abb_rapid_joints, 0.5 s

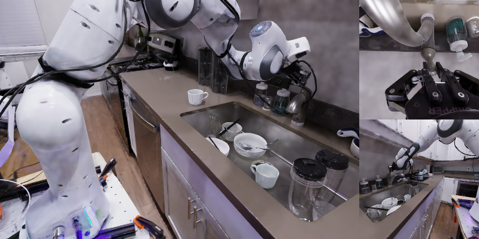R joints -7 38 -2 -91 -11 181 13, 867 -121 212, 77 -13 -63, 16 99 -1, 26. Camera -16 -494 471, 52 72 -46, 81 -59 -2
MoveAbsJ [-7.2,37.7,-2.3,-90.8,-11.1,180.9,13.1], vmax, fine, tool0;
g_MoveTo 26.0;

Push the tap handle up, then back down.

MoveAbsJ [-7.6,38.8,-1.8,-88.8,-11.0,180.0,12.8], vmax, fine, tool0;
g_MoveTo 50.3;
